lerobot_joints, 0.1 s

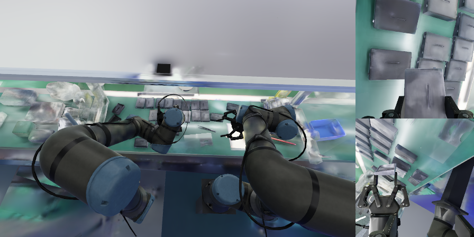R joints -107 -83 -133 -87 147 21, 286 -242 197, -4 88 -48, -85 -28 -45, 74. L joints -116 -92 -139 -11 99 -123, 381 -38 113, 49 -4 -87, 86 17 47, 54. Camera -135 -45 1023, 49 1 -87, 4 -100 1
{"right_j1.pos": -106.9, "right_j2.pos": -82.9, "right_j3.pos": -132.8, "right_j4.pos": -87.5, "right_j5.pos": 147.4, "right_j6.pos": 20.9, "right_grip.pos": 84, "left_j1.pos": -116.1, "left_j2.pos": -91.9, "left_j3.pos": -139.4, "left_j4.pos": -11.3, "left_j5.pos": 98.7, "left_j6.pos": -123.0, "left_grip.pos": 61}

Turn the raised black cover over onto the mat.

{"right_j1.pos": -106.9, "right_j2.pos": -82.9, "right_j3.pos": -132.8, "right_j4.pos": -87.5, "right_j5.pos": 147.4, "right_j6.pos": 20.9, "right_grip.pos": 84, "left_j1.pos": -108.9, "left_j2.pos": -94.1, "left_j3.pos": -136.0, "left_j4.pos": -26.0, "left_j5.pos": 106.9, "left_j6.pos": -113.8, "left_grip.pos": 49}
